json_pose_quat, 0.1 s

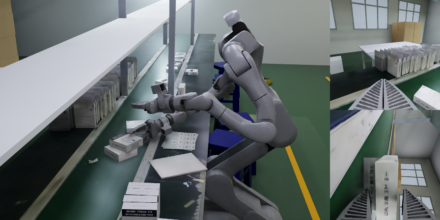R 490 14 47, 66 74 -13, 7 11 99, 67. L 464 82 256, 84 -49 -24, -50 -86 0, 0. Base. Camera 126 1742 848, 10 -93 -34, -99 -11 0
{"right": {"position": [0.490, 0.014, 0.047], "rotation": [0.241, 0.257, 0.705, 0.616], "gripper": 0.067}, "left": {"position": [0.464, 0.082, 0.256], "rotation": [0.161, 0.761, -0.206, 0.594], "gripper": 0.000}, "base": [0.000, 0.000, 0.000]}

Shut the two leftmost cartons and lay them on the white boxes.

{"right": {"position": [0.480, -0.003, 0.062], "rotation": [0.234, 0.271, 0.697, 0.621], "gripper": 0.068}}
